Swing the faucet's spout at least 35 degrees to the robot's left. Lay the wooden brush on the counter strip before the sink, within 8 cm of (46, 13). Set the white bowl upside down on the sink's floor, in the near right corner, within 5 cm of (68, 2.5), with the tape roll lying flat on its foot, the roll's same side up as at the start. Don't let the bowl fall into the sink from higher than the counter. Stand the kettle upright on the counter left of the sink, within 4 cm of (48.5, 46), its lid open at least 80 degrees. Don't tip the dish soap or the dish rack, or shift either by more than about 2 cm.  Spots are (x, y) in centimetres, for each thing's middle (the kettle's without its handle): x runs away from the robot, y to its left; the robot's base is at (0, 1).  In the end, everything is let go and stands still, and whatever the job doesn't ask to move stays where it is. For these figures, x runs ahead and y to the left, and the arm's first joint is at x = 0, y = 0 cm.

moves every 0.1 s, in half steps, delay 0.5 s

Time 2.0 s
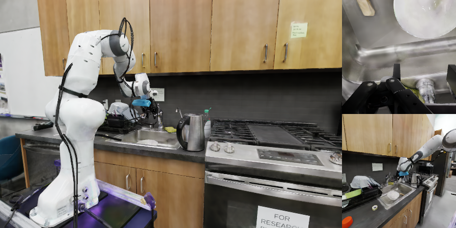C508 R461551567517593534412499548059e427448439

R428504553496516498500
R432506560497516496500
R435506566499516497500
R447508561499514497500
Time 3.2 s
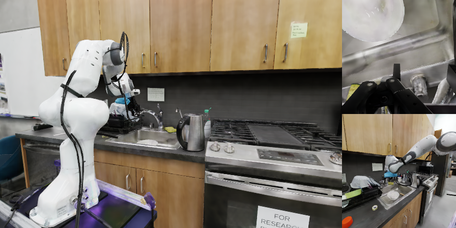C508 R429550586522593530422498562059e418455452

R503504499
hold
hold
hold
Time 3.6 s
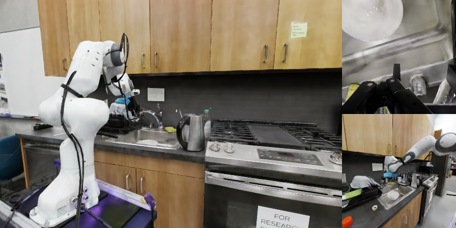C508 R429550586523593530422499563059e418456453

hold
hold
R509504478496494503500
R518510455491486504500
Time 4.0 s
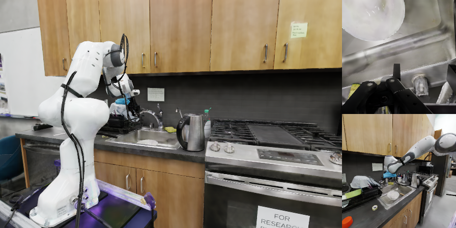C508 R430551587524593529423500563059e418456453

R536526420482474509500
R550536387476464512500
R568544378477462515500
R579546379479462514500
R588554392482464513500
R591560407485468512500
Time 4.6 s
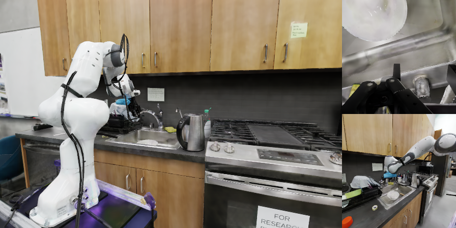C508 R432552585523593528421501562059e419456453

R593564417487470512500
R595568427489470512500
R595572436491470513500
R595576440491470513500
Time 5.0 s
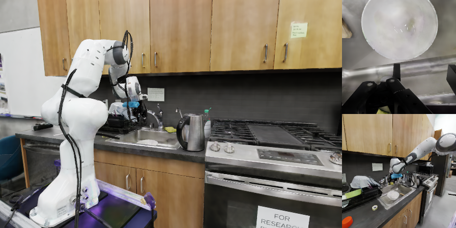C508 R444561572515597518413505549059e424454450

R596578443492472516500
R598576448492472516500
R590568458493474514500
R584560466494476513500
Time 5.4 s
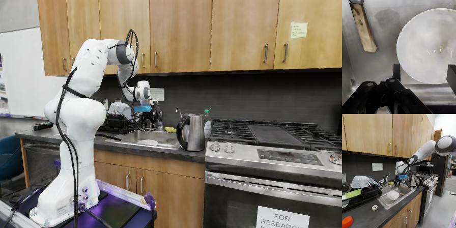C508 R462571559511599510407506537059e431455448

R560544479496480512500
R543532486496482512500
R520514496500488509500
R505502503501490507500
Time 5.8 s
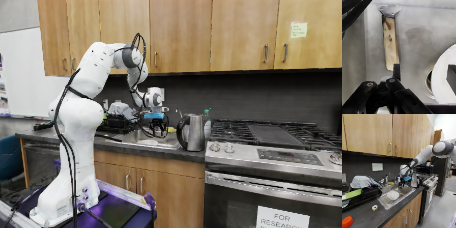C508 R479583549506600503403505525059e440459449

R496496504504494506500
R494494504504494506500
R492494503504494506500
R492494503504494506500
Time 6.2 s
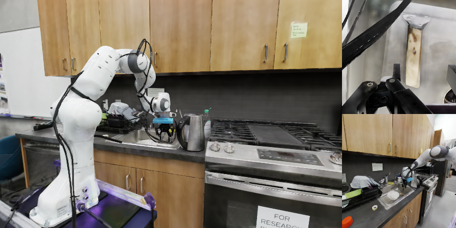C508 R490591544503600499402503517059e447464451

R493494501502496505500
R496494500
R498496499
hold
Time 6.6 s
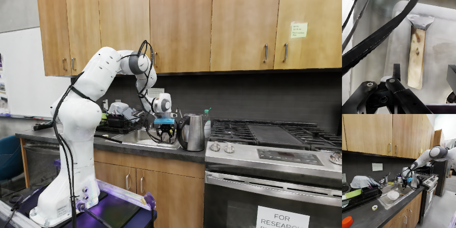C508 R491592544502600499401503516059e448465451

hold
hold
hold
R499520502
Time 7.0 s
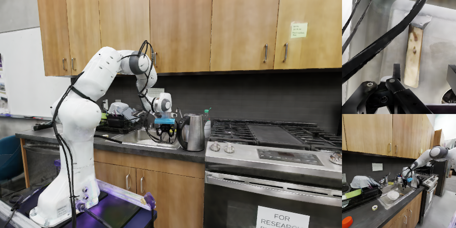C508 R490591544500600500401500514059e448465451

R501544507500502500500
R502582514
R506616523502504501500
R509630531503506499500
R514634534504506497500
R516612530503504495500
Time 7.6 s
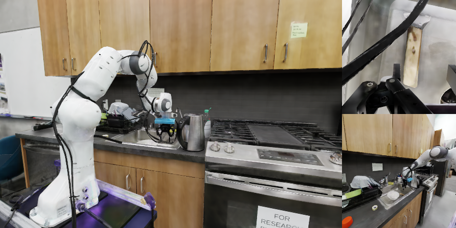C508 R490592544500600500401500514059e449466451

R517590524502504492500
R516564522503504490500
R516548517501502489500
R515530514501502489500
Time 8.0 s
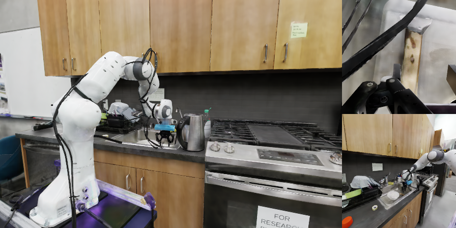C508 R489605545496600499401496514059e452472455

R514520512501502489500
R515514510501502489500
R514512507501502489500
R513512506501502489460
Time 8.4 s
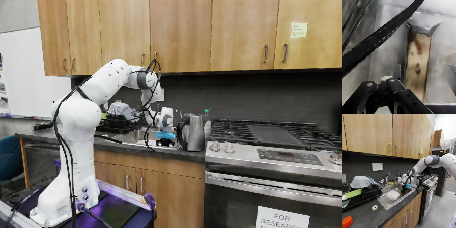C508 R489618547495600500401495515059e455481459

R513512506501502489460
R509510504500502491460
R505508503498502495460
R504504502499502497462
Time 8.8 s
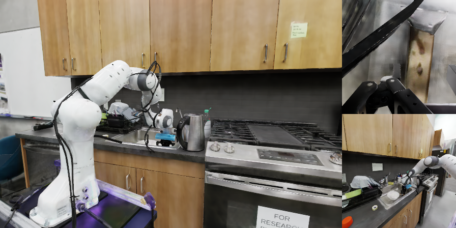C508 R489619547495600500401495515059e455483460

R502502501500502500470
R503502499500500500470
R501502498500500500470
hold
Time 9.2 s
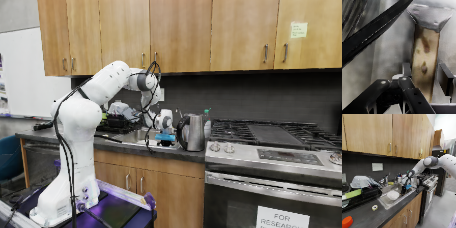C508 R490620548498600500401498516034e454484461

hold
hold
hold
hold
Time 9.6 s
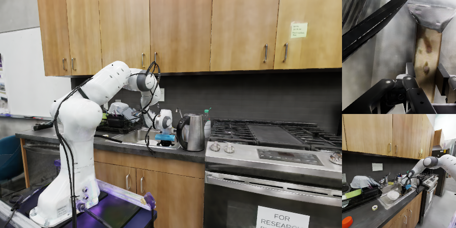C508 R491621548499600500401499516030e454484462

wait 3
R501482498500494500490
R501464498500490500490
R497428496500480500490
R496394496499470502490
R476364481499456502490
R455346464498444504490
R432340443497432505490
R419342426496426504490
R407352413494422504490
R403364404495420502490
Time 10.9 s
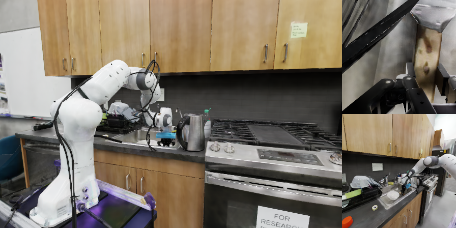C508 R492615550501600501400501508030e453481460

R391386396496418500490
R386406389496418500490
R374432381496418500490
R367450377496418500490
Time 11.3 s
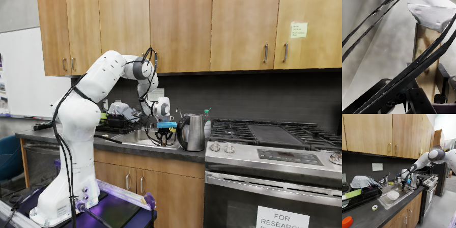C508 R486596548500600502402501478030e450468452

R365462376498420499490
R366468379500420500490
R380478386503428499490
R397486394504434497490
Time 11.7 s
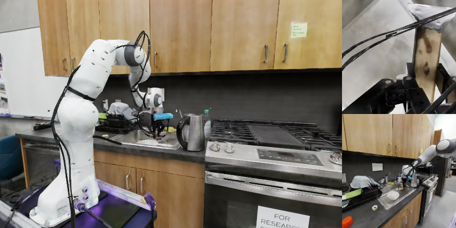C508 R472582539500600501418500442030e443455442

R429508415502454496490
R455526435502470496490
R475534456504484497490
R487536473504490497490
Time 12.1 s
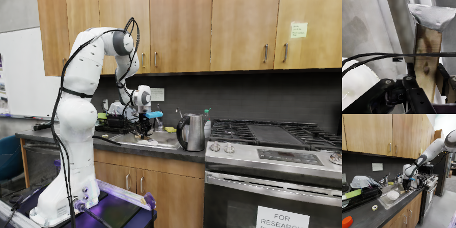C508 R451579526498600499447498415030e433446433

R492530485503492499490
R497524492
R500514496
R501504498
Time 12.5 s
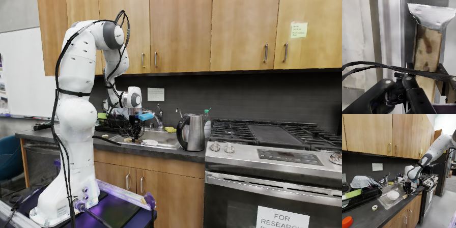C508 R440583516498600499466498406030e425442428

R501498498501500498518
R501496498501500498518
R501496498501500498518
R500494500501498498513
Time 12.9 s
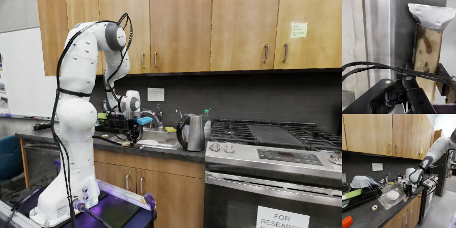C508 R438588513498600499469499405030e427443429

R500494500
R498494499
R499494497
R499494497
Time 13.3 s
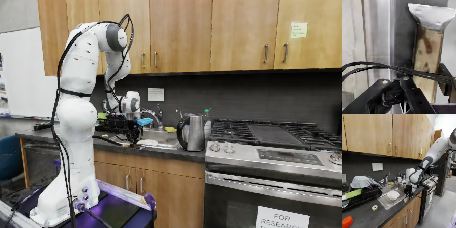C508 R439589513498600499469499405039e428443430

R499494497
R499494497
R499494497
R499496497
R499498497
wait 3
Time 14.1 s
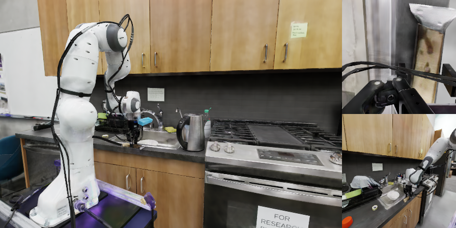C508 R439589513499600500470499405048e428443430

hold
hold
R500482500
R500462500
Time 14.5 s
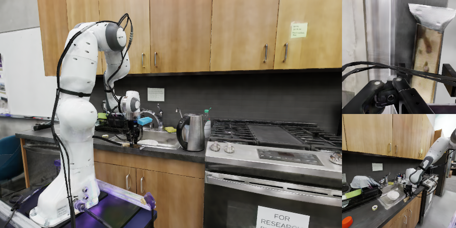C508 R439588513499600500470500405048e427443429

R502436501
R504414500500498500500
R519424512507490499500
R529440523513482500500
R542476537519472503500
R549506549525466504500
R557526560530462506500
R559538565532460507500
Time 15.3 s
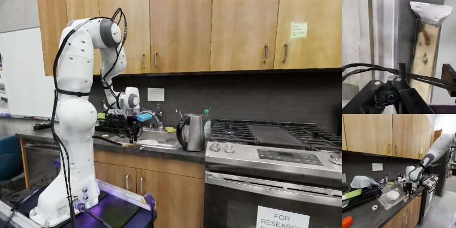C508 R438581514500600502471502404048e422441425

R559546570532460507495
R559548574532460507495
R555546582532460507494
R554542588534460508500
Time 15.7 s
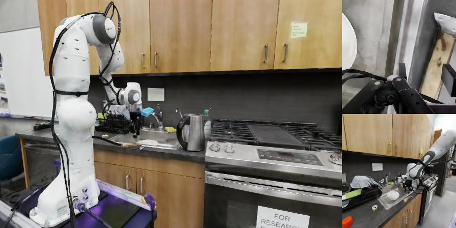C508 R444574520501599512485512402048e420440422

R551538586533462510500
R547536584532466512500
R539530573526474511500
R530524564521482511500
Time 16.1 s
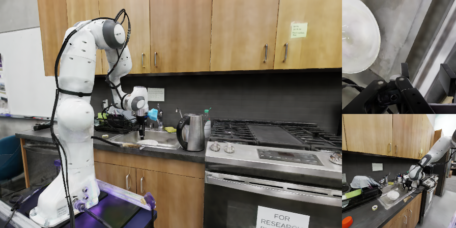C508 R453579527497596528506528404042e429443427

R518516549515490510500
R511510537512494508500e561538499
R509506527507498508500e544528497
R508504520505500507500
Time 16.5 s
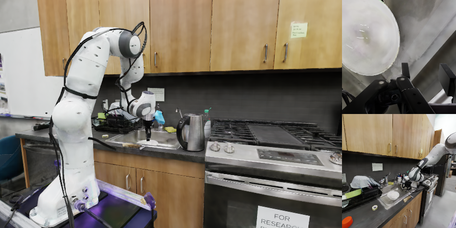C508 R460583535491592539525540412041e444449430

R509504518504500506500
R509504518504500506500
R509504513
R506506510
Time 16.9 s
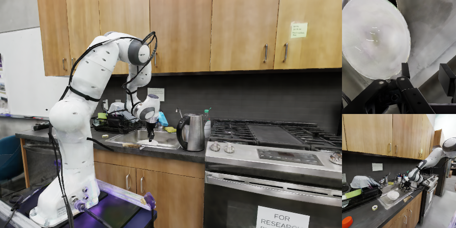C508 R462585540486589544530546416041e453454430

R503504504
hold
hold
R497498496
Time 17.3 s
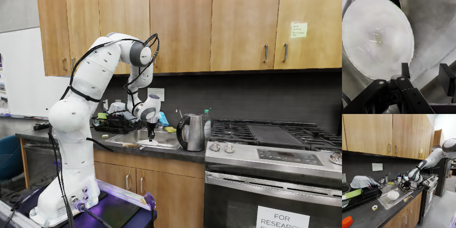C508 R462585541485588545529548417041e455455430

R498498495
R500498496
R500498496
R502498496
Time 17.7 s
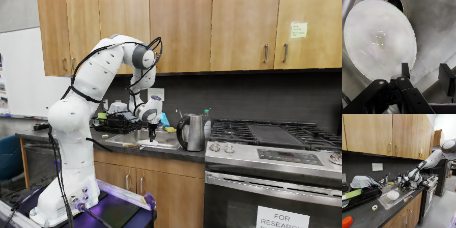C508 R463586543483587546528549418041e458457430

R502498496
R502498496
R502498496
R502498496
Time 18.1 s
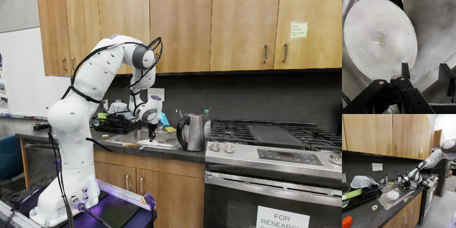C508 R463586543483587546528549418041e458457430

R502498496
R502500496
R500500496
R500502496
R499502497
R499504497
R497520505
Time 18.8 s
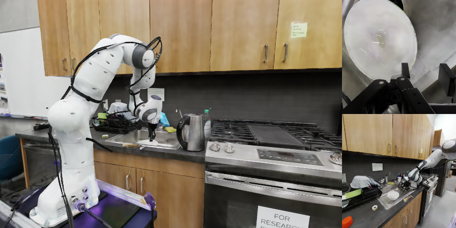C508 R463585543483587546529549418041e457457430

R493538514
R487568534
R481590555
R481596569
R482596572505506503500
R488586563505506503495
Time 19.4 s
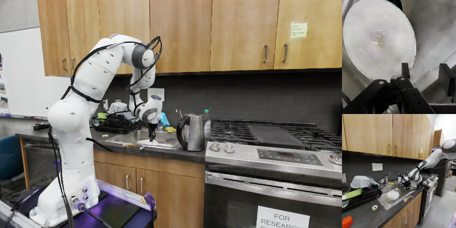C508 R463586542483588545529548417041e457457431

R492576556505506503495
R493568550505506503494
R495564546504506502500
R494556539504506502500
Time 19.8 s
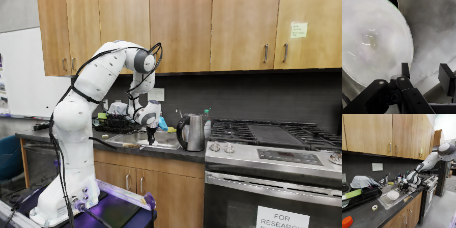C508 R461596545484589543531546417041e457462438

R493552537503504504500e519556534
R495540529503504504500e520546523
R497534523503506504500
R498528517503506504500
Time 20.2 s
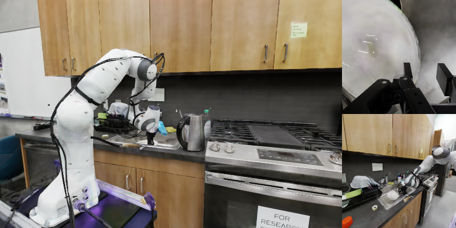C508 R459604551484588544531547417035e459469446

R495524513503506504500
R494524513504504502465
R494524513504504502465
R495522511504504502467
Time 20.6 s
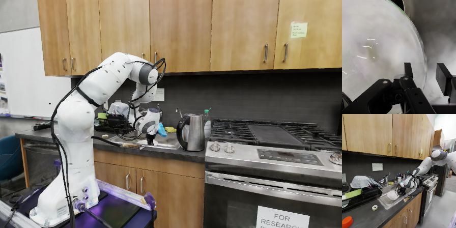C508 R459608554484588544531547417035e460473449

R497516510501504503477
R499510506500502500487
R499510497497500501493
R499512493497500501493
